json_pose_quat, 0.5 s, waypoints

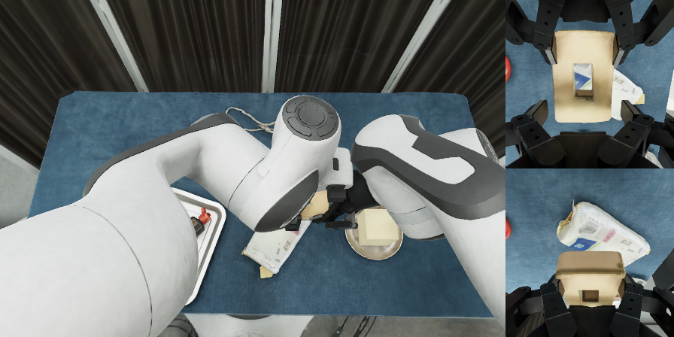R 415 -131 153, -2 60 -80, -100 -4 0, 57. L 413 -72 169, -2 0 -100, -100 -3 2, 85. Camera 208 -16 859, 37 3 -93, 4 -100 -1
{"right": {"position": [0.415, -0.131, 0.153], "rotation": [0.221, -0.682, 0.658, 0.230], "gripper": 0.057}, "left": {"position": [0.413, -0.072, 0.169], "rotation": [0.007, 0.719, -0.695, -0.006], "gripper": 0.085}}

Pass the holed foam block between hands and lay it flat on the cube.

{"right": {"position": [0.409, -0.189, 0.150], "rotation": [0.221, -0.681, 0.660, 0.230], "gripper": 0.017}, "left": {"position": [0.405, -0.018, 0.217], "rotation": [0.001, 0.719, -0.695, -0.001]}}
